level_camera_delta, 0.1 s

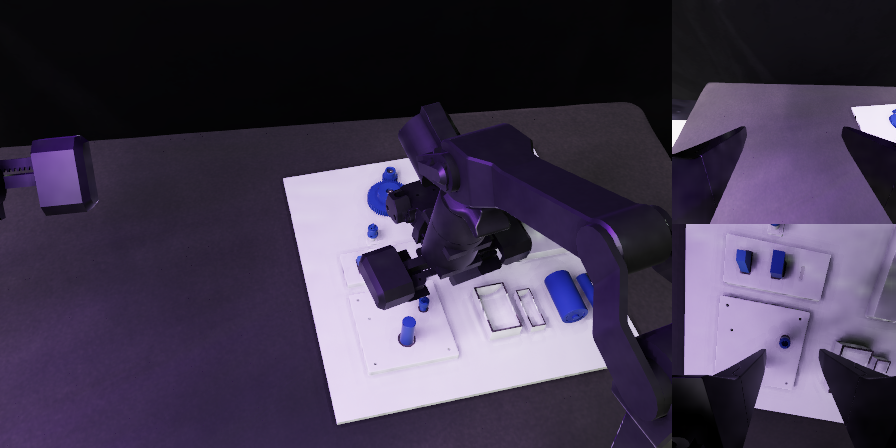R 108 666 444, -7 99 13, 92 1 39, 49. L -307 448 426, -10 62 78, 99 0 12, 86. Camera 735, -1 78 63, 100 1 0

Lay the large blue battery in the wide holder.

R501497500500501500496 L500500500500500500500
